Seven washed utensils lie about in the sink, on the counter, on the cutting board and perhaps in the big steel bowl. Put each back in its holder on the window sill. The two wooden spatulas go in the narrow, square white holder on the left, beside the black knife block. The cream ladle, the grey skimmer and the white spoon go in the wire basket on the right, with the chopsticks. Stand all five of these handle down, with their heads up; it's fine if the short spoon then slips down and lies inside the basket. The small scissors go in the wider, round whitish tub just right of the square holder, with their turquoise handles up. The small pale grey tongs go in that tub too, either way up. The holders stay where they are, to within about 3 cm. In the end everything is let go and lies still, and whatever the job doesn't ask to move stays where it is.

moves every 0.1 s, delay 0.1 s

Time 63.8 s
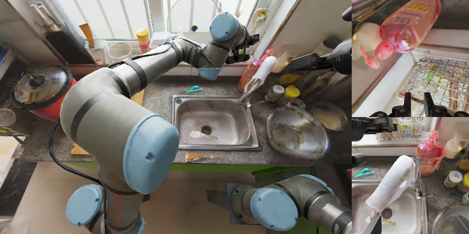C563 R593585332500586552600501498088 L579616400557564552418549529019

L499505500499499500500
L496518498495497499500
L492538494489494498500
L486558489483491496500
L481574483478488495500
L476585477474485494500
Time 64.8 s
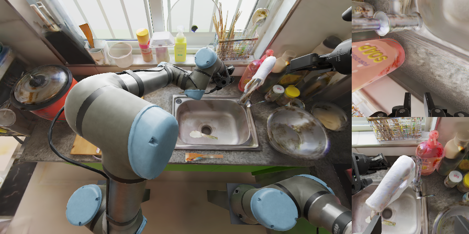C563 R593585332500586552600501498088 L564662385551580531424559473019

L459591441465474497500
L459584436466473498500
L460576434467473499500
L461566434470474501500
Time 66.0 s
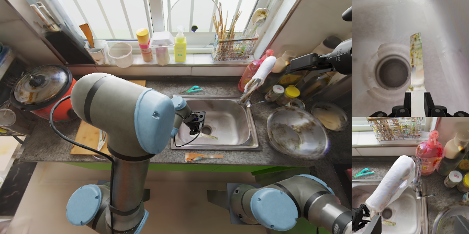C563 R593585332500586552600501498088 L533717335544589489476500403019

L499502499
L500502499
hold
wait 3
L502505499500500500529
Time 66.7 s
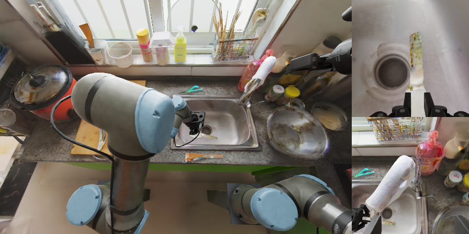C563 R593585332500586552600501498088 L533717335544589489476500403019

L505511498500499500529
L505511498500499500528
L505511499500499500516
L505511499
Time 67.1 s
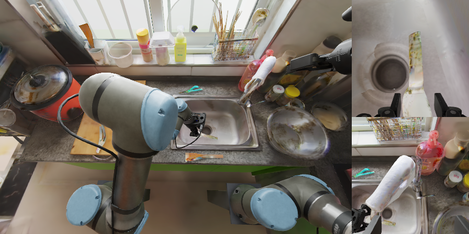C563 R593585332500586552600501498088 L535721334544589489477500403047

L505511499
L505511499
L505512499
L505511499
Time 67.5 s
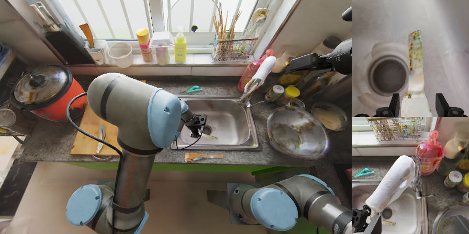C563 R593585332500586552600501498088 L536725333544589489477500403048

L505510499
L506511500
L505511500
L505509500
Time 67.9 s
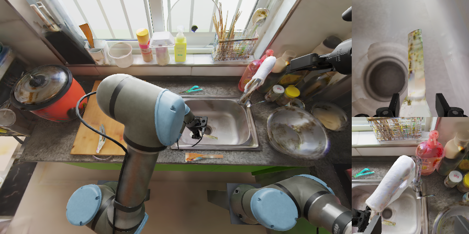C563 R593585332500586552600501498088 L538729333544589489477500403048

L504508500
L504506500
L502504500
hold
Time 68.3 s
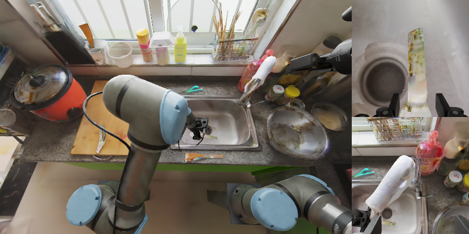C563 R593585332500586552600501498088 L540731332544589489477500403048

hold
L500500501500500501460
L500500501500500501460
L500500500500500500460
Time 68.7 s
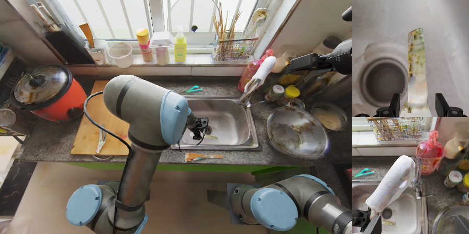C563 R593585332500586552600501498088 L540732332544589489477499403040

L500499500500500499469
L500499500500500500477
L499500500500500501477
L500500501500500500477
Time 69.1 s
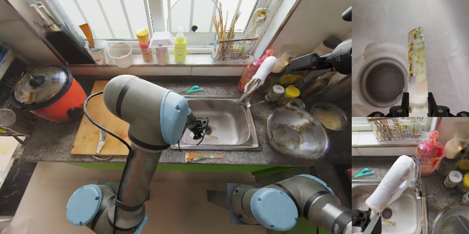C563 R593585332500586552600501498088 L540732332544589489477499403024

hold
hold
hold
hold
